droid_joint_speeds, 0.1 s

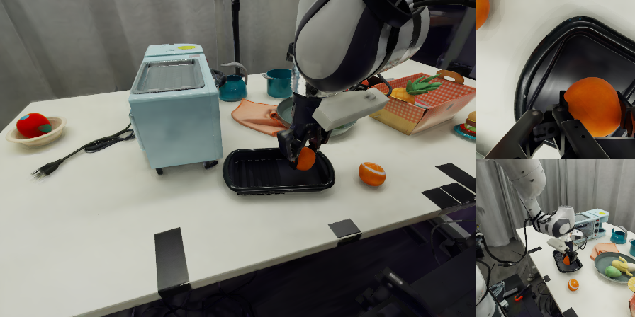R joints 12 14 -1 -141 0 155 7, 472 91 49, -1 -1 -100, -8 100 -1, 49. Camera 147 387 388, 73 -30 -62, -41 -91 -3

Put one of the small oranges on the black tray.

[0.02, 0.08, 0.01, 0.03, 0.00, 0.05, 0.02, 0.91]
